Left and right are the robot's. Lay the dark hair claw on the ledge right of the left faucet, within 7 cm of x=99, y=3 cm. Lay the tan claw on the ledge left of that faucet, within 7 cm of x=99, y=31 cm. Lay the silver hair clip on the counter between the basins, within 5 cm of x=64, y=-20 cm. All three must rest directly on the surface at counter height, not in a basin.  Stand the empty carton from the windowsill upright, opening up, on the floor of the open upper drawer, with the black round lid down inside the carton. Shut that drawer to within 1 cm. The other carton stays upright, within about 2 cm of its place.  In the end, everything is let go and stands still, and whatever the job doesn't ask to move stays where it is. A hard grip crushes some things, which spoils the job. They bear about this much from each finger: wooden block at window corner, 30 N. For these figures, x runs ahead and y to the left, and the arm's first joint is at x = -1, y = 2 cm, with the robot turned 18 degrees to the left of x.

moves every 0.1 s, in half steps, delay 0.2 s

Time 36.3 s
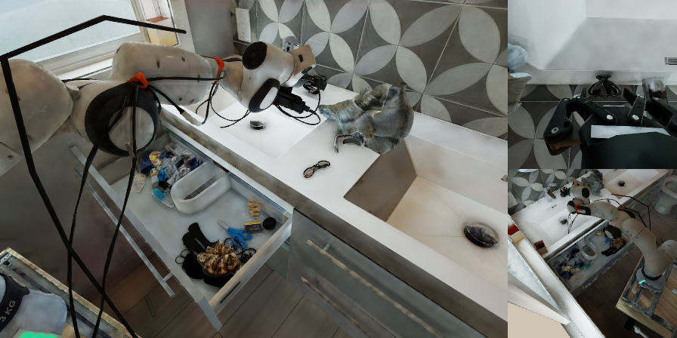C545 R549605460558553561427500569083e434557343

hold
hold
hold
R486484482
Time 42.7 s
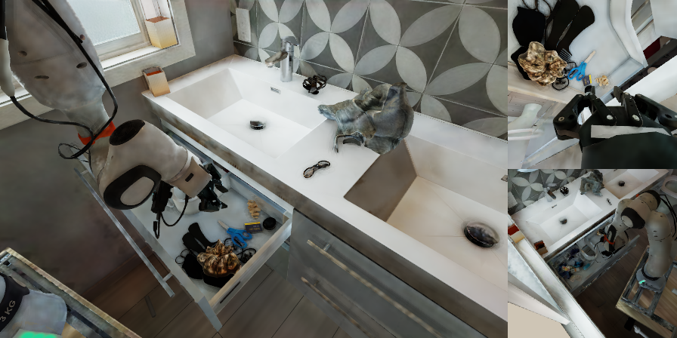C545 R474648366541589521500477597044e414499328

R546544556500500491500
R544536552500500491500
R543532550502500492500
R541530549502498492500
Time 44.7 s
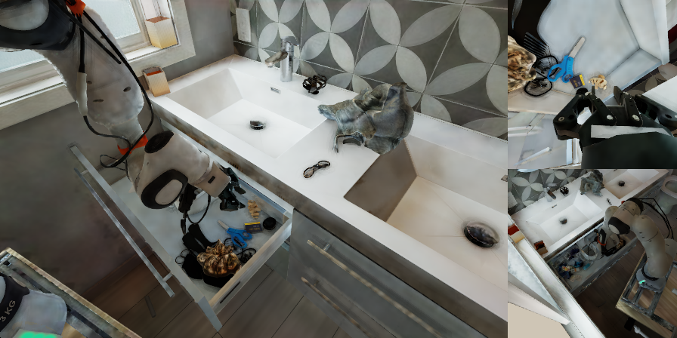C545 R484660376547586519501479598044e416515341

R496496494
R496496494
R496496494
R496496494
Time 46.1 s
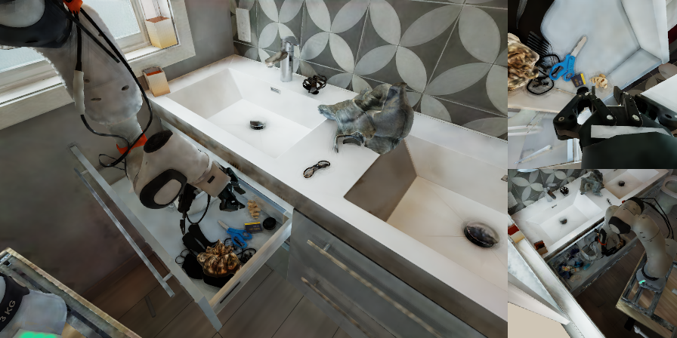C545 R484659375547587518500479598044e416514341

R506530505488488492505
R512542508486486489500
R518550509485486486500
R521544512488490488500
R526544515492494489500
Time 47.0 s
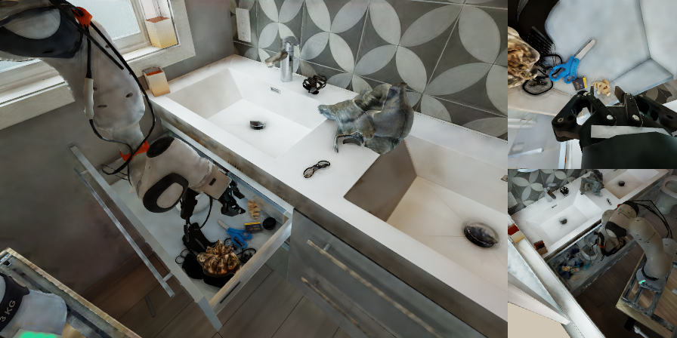C545 R484666375548587515492488599049e414520346

R529528514501498494500
R530530512
R530530512e499544520
R525528512e498540519
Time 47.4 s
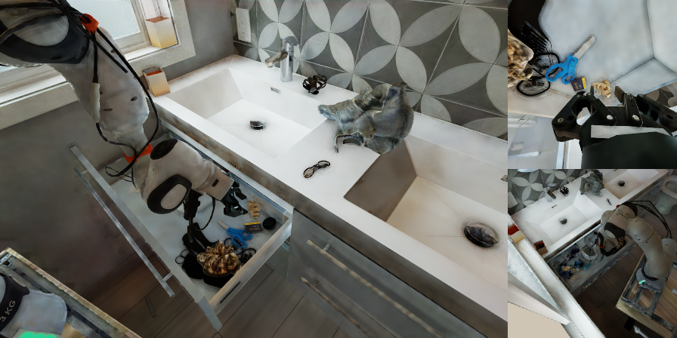C545 R486668375548586515491488599049e415522347

R521524512
R516520512
R513516515
R513514515
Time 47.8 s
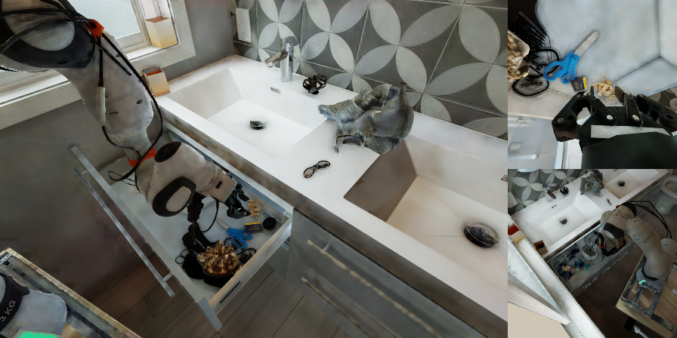C545 R488670375549586515490489599049e416525347

R512512512
R507510508
R505506504
hold
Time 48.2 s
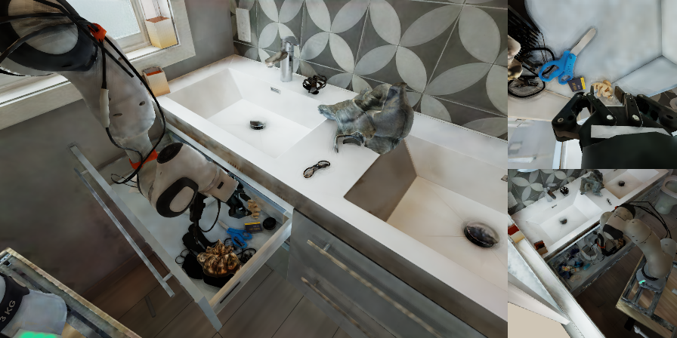C545 R489671376549586515490488599049e415526348

R500498500500500500460
R500496500500500500460
R498494499500500500460
R498496499500500500463
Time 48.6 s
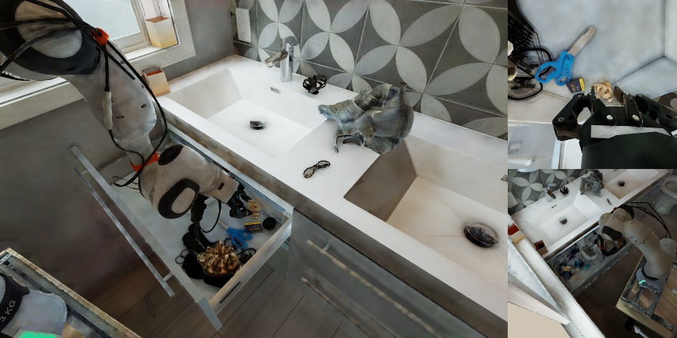C545 R489672377550585515490488599038e415528350

R496496498500500500470
R496498498499500502472
R496498498499502502472
R496498498499502502472
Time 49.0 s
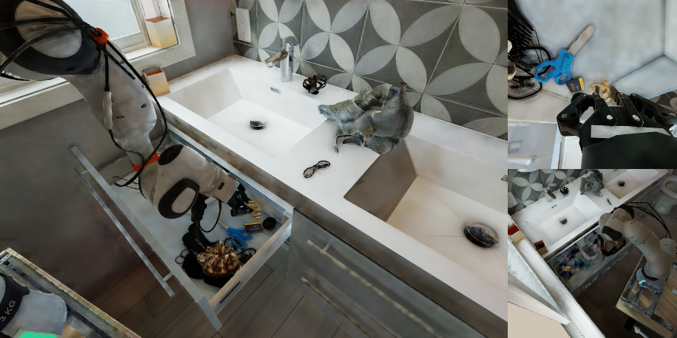C545 R489672377550585516490488599029e415528349

R496498498
R497498496
R497498496
R497498496
R497498496
R497498496
R497498496
R499498497
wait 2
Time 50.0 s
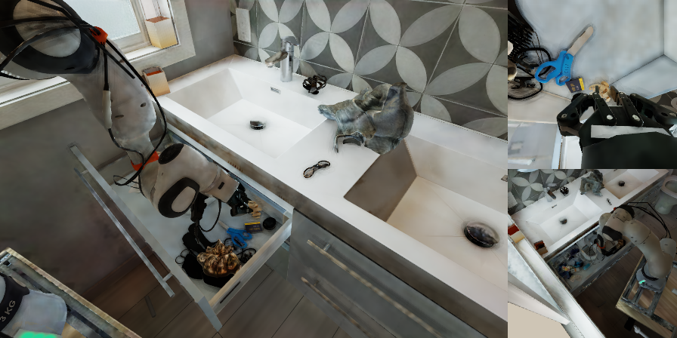C545 R489672377550585515491488599029e414528349

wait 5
R481484489
R462466477
R435434464
R414406456
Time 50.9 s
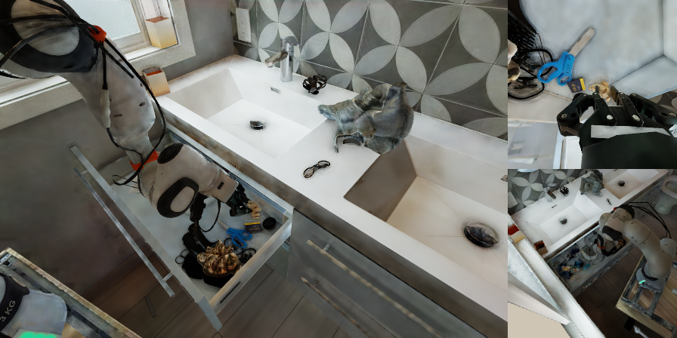C545 R488671375550586514492488599029e413525349

R409380463499484502490
R412364471495472506490
R426348487493460510490
R437340496493452514490
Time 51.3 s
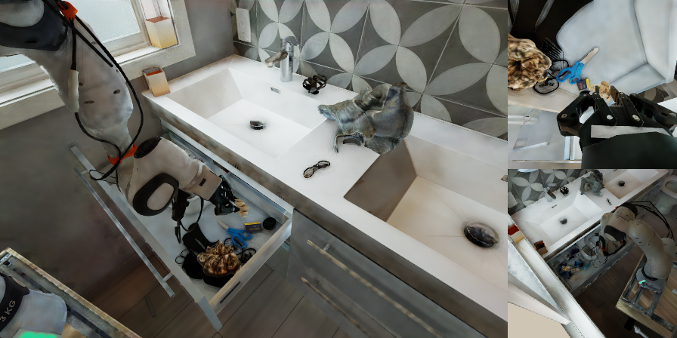C545 R476659371549586516488489599029e407513344

R444334506491450518490
R447330512491448518490
R447328517494446517490
R446328520494444517490
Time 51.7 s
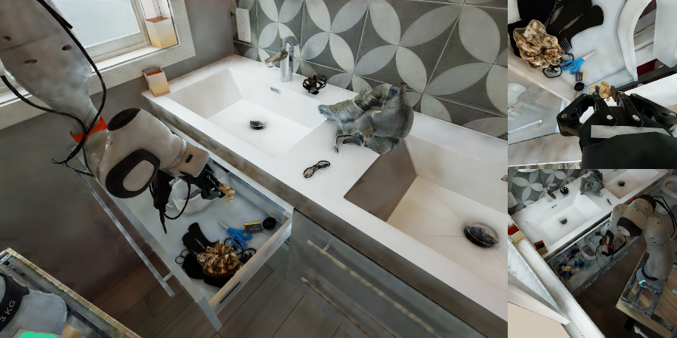C545 R468638372538590521467492594029e401492325

R450336525497444516490
R461344530497446516490
R477366547499448506490
R492386567502450496490
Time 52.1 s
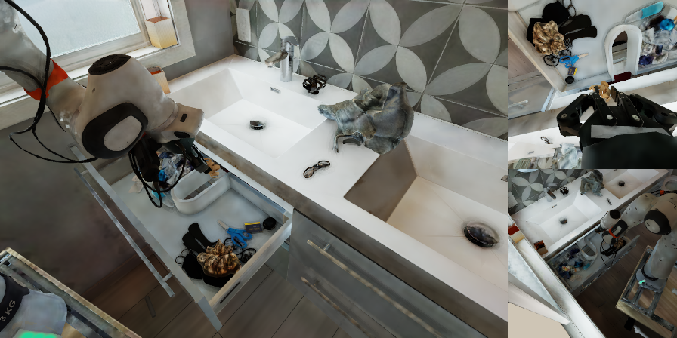C545 R459617376522594525444491582029e395479301

R513416588505454485490
R524442603507458477490
R530466590504468478490
R540478597505472476490
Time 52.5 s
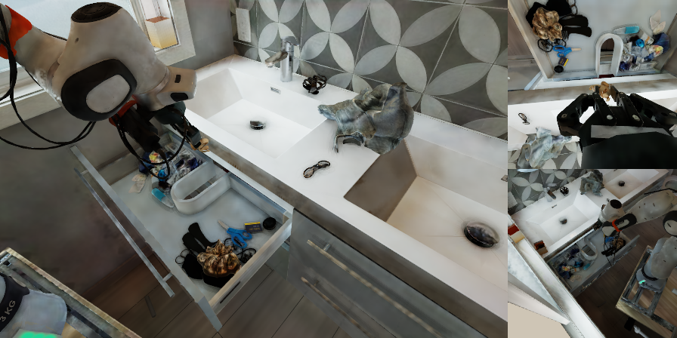C545 R455602384517593531425491566029e392475289

R549484606507472472490
R551486605507474472490
R554488613506472470490
R554488617507472468490
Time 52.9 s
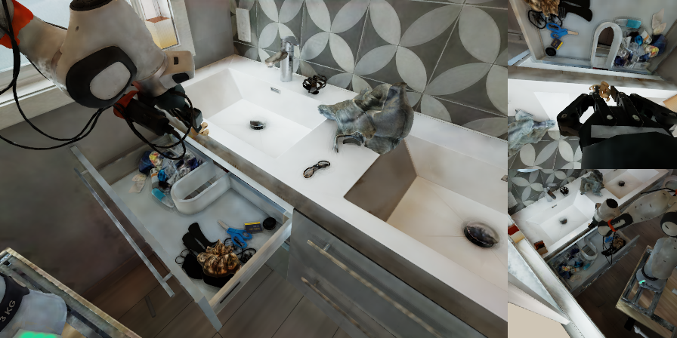C545 R455599393519591536417495556029e392476293

R554488613506474470490
R553488615506474470490
R554488617505472467490
R555488611506474470490
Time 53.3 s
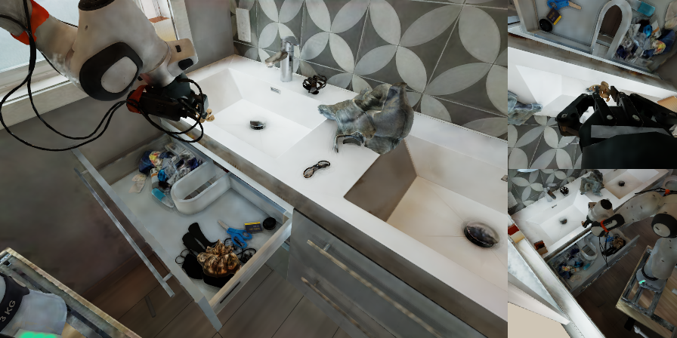C545 R458597407524588542409505542029e392478302

R556488614506474470490
R557488616507474468490
R556490609506476470490
R556492614507476468490
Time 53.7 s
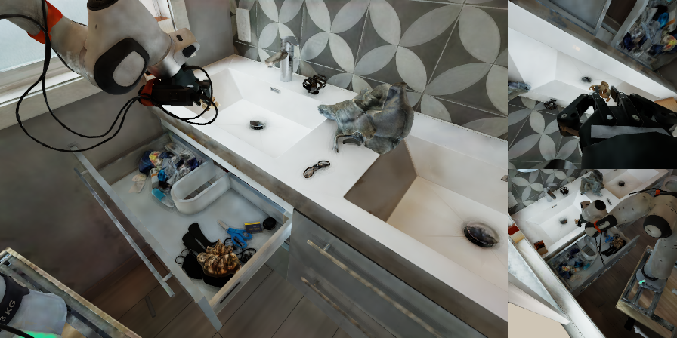C545 R460594420528584547406516529029e393481310

R554492617505474467490
R553492610506474470490
R556494614507472468490
R561496618507472468490
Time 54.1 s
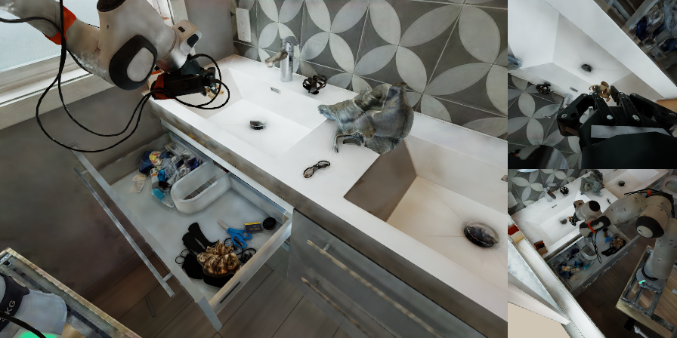C545 R463593431531580552405525519029e395484317

R559498608506474470490
R562504610506476470490
R567508615505478467490
R566510612505478467490
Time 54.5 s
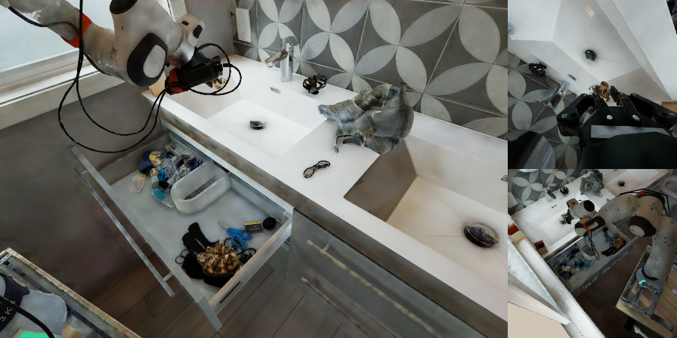C545 R466591443534575557407536507029e399489324

R570516616504478464490
R577520617505478462490
R579522616505480462490
R579524616505480462490
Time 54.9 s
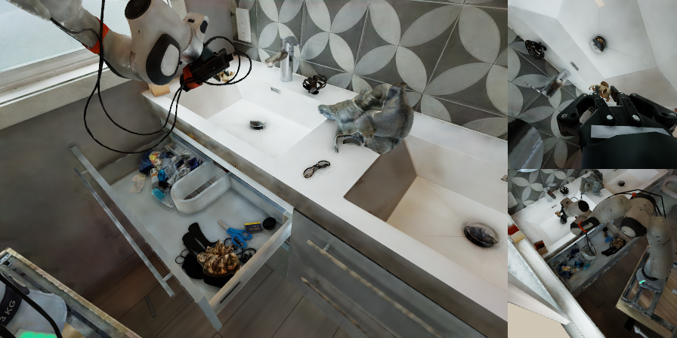C545 R472591456537570561413549496029e402497333

R579526616505478462490
R578526615505478462490
R578528615506476461490
R583528613507476459490
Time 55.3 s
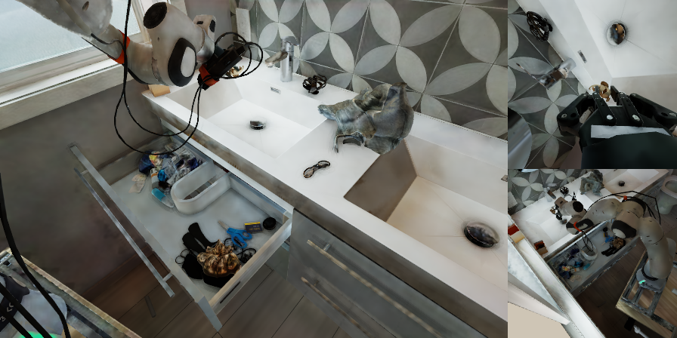C545 R480594469541564565422561488029e406508341

R572526595508480466490
R572530590508486475490
R571532592507490481490
R573536593506492487490
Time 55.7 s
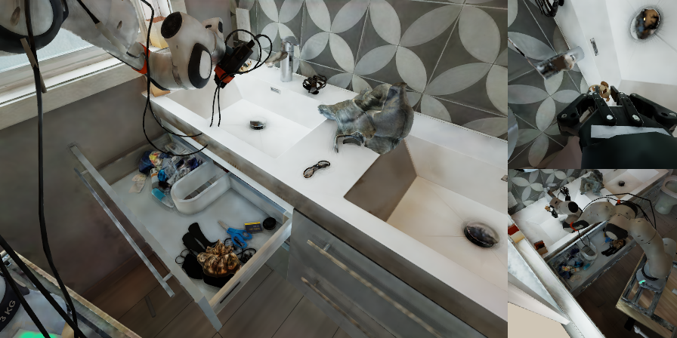C545 R488596480543559568432571482029e411521347

R574538587507494490490
R569536573508496493490
R564538560508498493490
R555538547508498493490
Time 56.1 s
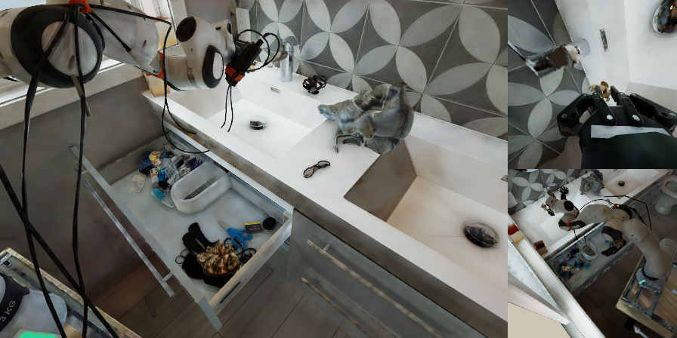C545 R494600490543558569435573480029e416536351

R546534538508498493490
R537534525508498493490
R531532513507500495490
R529532505507500495490
